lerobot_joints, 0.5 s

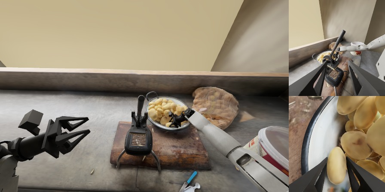R joints -35 -34 42 65 -2 -21 65, 666 -185 78, 10 58 -81, 96 -27 -8, 49. L joints -24 31 40 -140 50 36 58, 344 262 530, 50 -87 0, -87 -50 0, 57. Torso joints -65. Base. Camera 155 62 810, 79 -1 -62, 0 -100 1
{"right_j1.pos": -35.0, "right_j2.pos": -33.7, "right_j3.pos": 42.2, "right_j4.pos": 65.4, "right_j5.pos": -1.8, "right_j6.pos": -21.0, "right_j7.pos": 64.7, "right_grip.pos": 54, "left_j1.pos": -24.2, "left_j2.pos": 31.2, "left_j3.pos": 39.8, "left_j4.pos": -139.7, "left_j5.pos": 50.2, "left_j6.pos": 35.8, "left_j7.pos": 57.5, "left_grip.pos": 64, "t1.pos": -65.0, "forward.pos": 0.0, "left.pos": 0.0, "turn_left.pos": 0.0}

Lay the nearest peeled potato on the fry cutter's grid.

{"right_j1.pos": -30.8, "right_j2.pos": -38.4, "right_j3.pos": 36.8, "right_j4.pos": 81.2, "right_j5.pos": -7.7, "right_j6.pos": -25.7, "right_j7.pos": 66.3, "right_grip.pos": 33, "left_j1.pos": -24.2, "left_j2.pos": 31.2, "left_j3.pos": 39.8, "left_j4.pos": -139.7, "left_j5.pos": 50.2, "left_j6.pos": 35.8, "left_j7.pos": 57.5, "left_grip.pos": 64, "t1.pos": -65.0, "forward.pos": 0.0, "left.pos": 0.0, "turn_left.pos": 0.0}
